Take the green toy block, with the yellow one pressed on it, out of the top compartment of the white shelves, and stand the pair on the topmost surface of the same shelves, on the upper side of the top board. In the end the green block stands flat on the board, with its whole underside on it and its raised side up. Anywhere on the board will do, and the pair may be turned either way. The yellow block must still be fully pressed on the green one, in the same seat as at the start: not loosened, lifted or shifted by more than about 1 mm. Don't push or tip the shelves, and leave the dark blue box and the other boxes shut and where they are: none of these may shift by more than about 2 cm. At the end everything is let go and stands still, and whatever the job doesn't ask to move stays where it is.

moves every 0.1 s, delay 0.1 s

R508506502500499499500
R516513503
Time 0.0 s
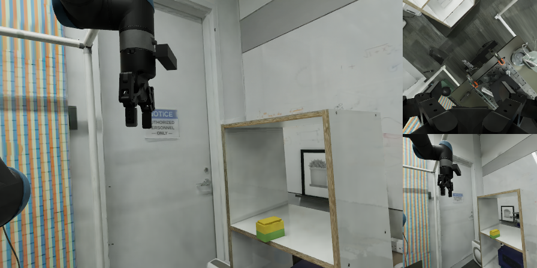C499 R463495375497600501492501400085

R532526507501494492500
R546539510503490485500
R561551513504484477500
R571560516505480470500
R577565518506477466500
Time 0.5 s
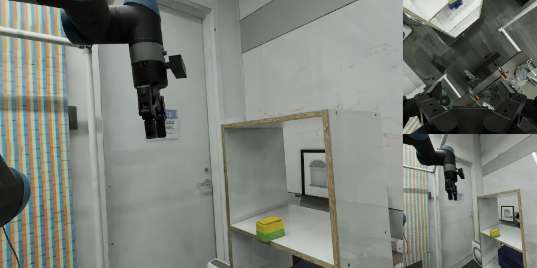C499 R474503378508600504499504400085

R580568519506475463500
R580569520506475462500
R579570521506474461500
R577571522506475461500
R576572524506474461500
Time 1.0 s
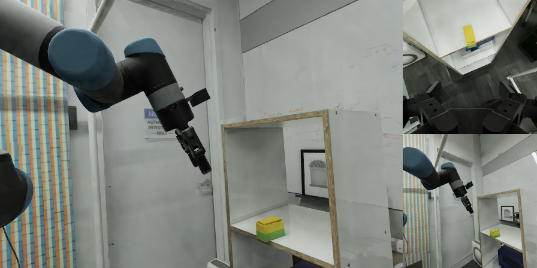C499 R498522384541590517526506404085

R570569524505479468500
R564566523504483474500
R551557520503488482500
R537546515502492489500
R523531510501496494500
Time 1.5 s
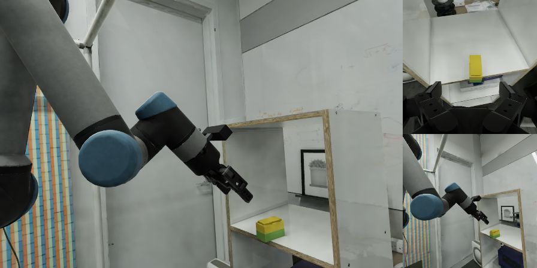C499 R518540392561573531545501411085

R513519506500498497500
R506510503
R502506502
R500503501
R500502500
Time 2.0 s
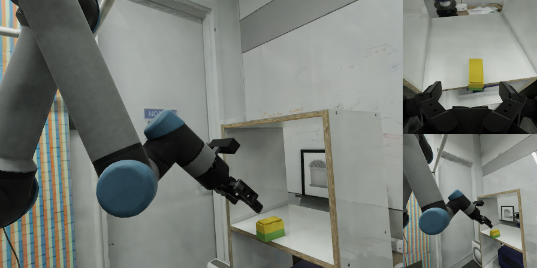C499 R523545393563570533547500412085

hold
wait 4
R505509500
R511517500500501500500
R521530502500501500490
R530540505501502500490
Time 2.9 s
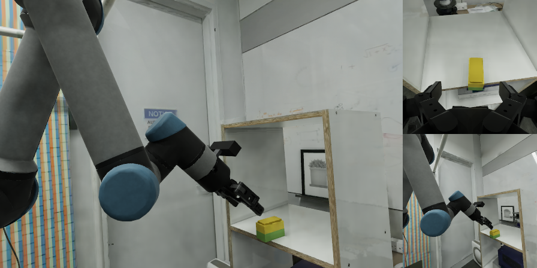C499 R524548394563571533547499412085

R532542507501502500482
R532540508501501500482
R526532508500501500487
R520524507500500500489
R513516505500500500460
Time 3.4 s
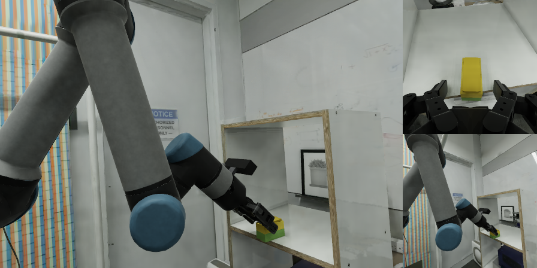C499 R532559395563571532546500411068

R508509504500500500460
R504505502500500500460
R502502501500500500460
R501501501500500500460
R500500501500500500464
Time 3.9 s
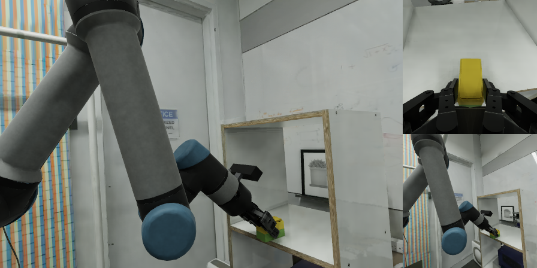C499 R535562396563571532546500411033

R500493500500500500470
R500486500500500500470
R500478500500500500470
R500472500
R499477500
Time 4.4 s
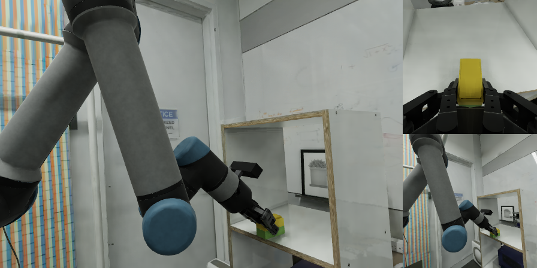C499 R535560397563571532546500411030

R499483500
R499489500
R499494500
R499496500
R499498500
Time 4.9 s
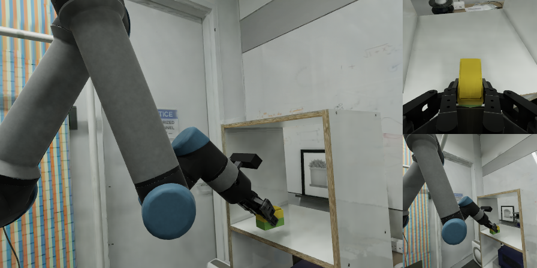C499 R535555397563571532546500411030

hold
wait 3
R493495496
R486490492
R472475484
R460463477
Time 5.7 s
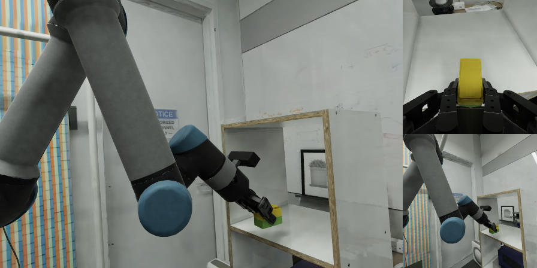C499 R533553396563571532546500411030

R452445472
R447431468
R450417469
R455407471
R464399476
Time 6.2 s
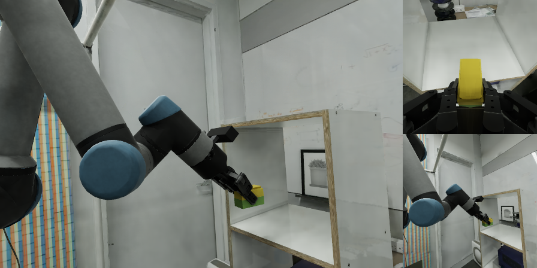C499 R520536388563571532546500411030

R472394480
R481391485
R489388490
R502388498
R513388505
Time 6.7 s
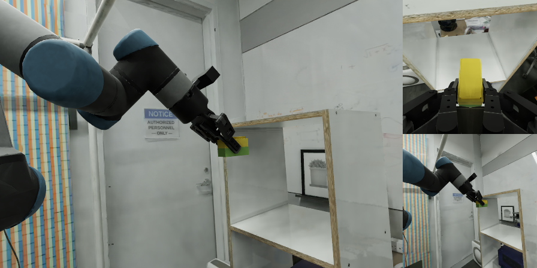C499 R513505382563571532546500411030

R531401517
R547414529
R563439541
R576461551
R575491551
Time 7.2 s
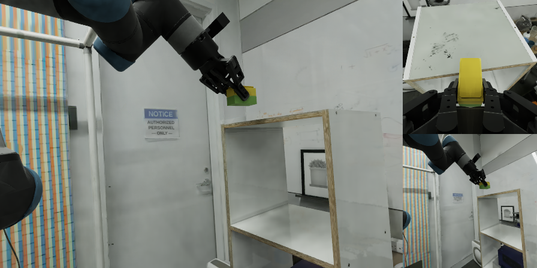C499 R523477388563571532546500411030

R570515549
R553530537
R538538527
R524535517
R515530510
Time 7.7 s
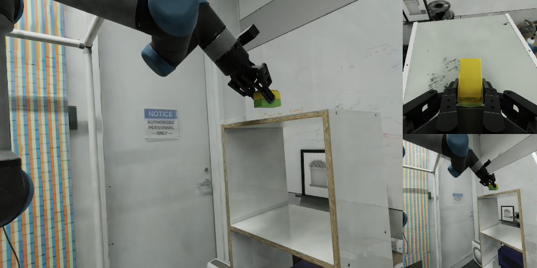C499 R541480401563571532546500411030

R508523505
R505518503
R503512501
R502508501
R501505500
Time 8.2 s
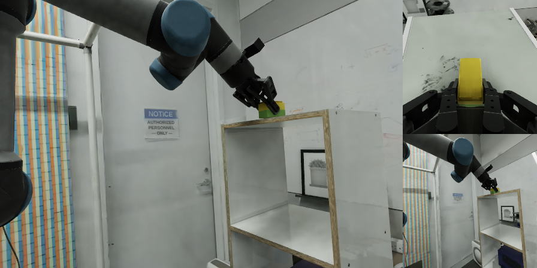C499 R543486403563571532546500411030

R501504500
R501503500
R501503500
R501502500
hold
